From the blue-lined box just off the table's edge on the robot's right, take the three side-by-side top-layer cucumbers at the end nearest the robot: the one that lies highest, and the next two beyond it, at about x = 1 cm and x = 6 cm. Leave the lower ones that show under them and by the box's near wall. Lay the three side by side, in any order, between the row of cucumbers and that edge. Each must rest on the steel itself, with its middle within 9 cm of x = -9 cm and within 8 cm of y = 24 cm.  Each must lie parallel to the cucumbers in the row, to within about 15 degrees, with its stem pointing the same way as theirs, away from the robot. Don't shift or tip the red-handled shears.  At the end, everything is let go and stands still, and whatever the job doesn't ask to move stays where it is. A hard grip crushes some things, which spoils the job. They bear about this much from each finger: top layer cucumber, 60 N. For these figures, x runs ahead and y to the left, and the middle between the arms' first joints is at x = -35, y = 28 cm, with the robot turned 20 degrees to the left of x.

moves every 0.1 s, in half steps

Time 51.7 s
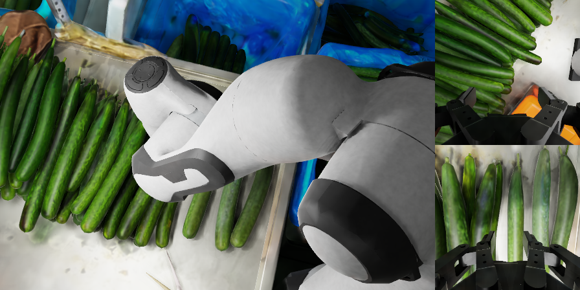C571 R489761332517598490593480469040e541615284 L403705320499600499521499402085e429619205

R477404507492494501500
R482432497490496500500
R493458487490496500500
R497474480490496500500
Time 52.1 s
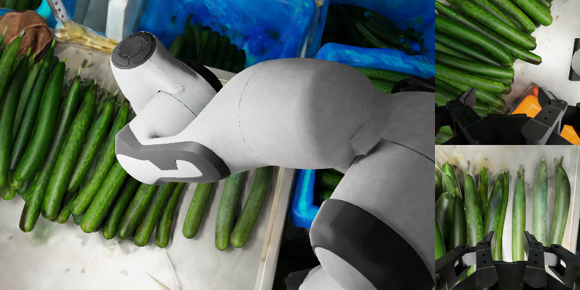C571 R485750336517598490593481469040e544614280 L403705320499600499521499402085e429619205

R501480478491496498500
R503482477491496498500
R503482477491496498500
R501482478491496498500
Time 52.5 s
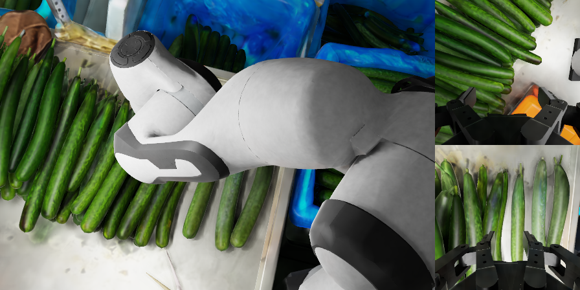C571 R485750335518598488593480470040e544614279 L403705320499600499521499402085e429619205

R501484483493496500500
R501486488
R504490495
R504494498
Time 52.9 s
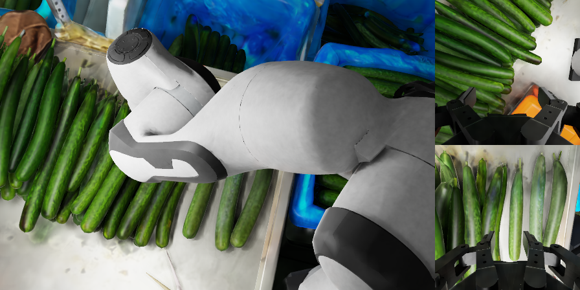C571 R485748333518597486594479472040e544614278 L403705320499600499521499402085e429619205

R504500498
R503502500
R503504500
R501504498
R501504498
R501504498
R501504498
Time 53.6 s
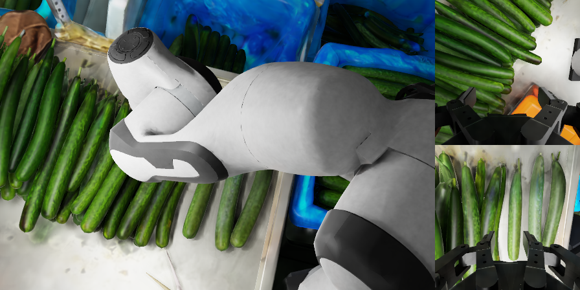C571 R486748333518597486594479472040e544614278 L403705320499600499521499402085e429619205

hold
hold
hold
hold
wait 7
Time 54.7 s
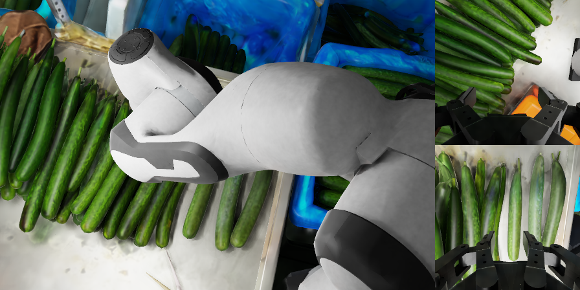C571 R486748333518597486594479472040e544614278 L403705320499600499521499402085e429619205

hold
hold
hold
hold
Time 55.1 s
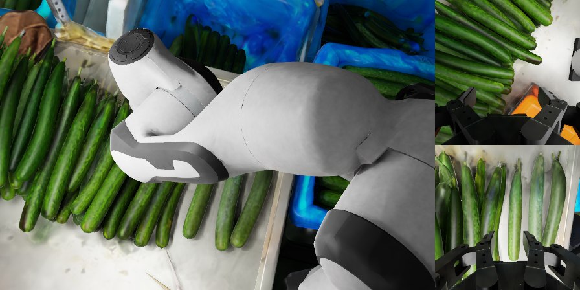C571 R486748333518597486594479472040e544614278 L403705320499600499521499402085e429619205

hold
hold
hold
hold
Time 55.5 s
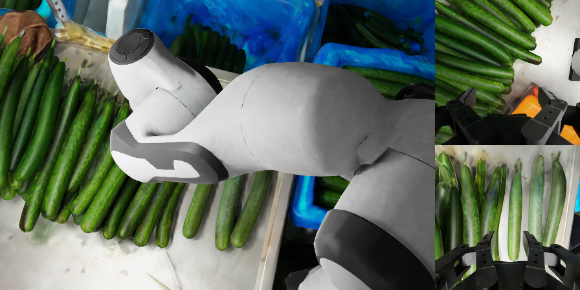C571 R486748333518597486594479472040e544614278 L403705320499600499521499402085e429619205

done
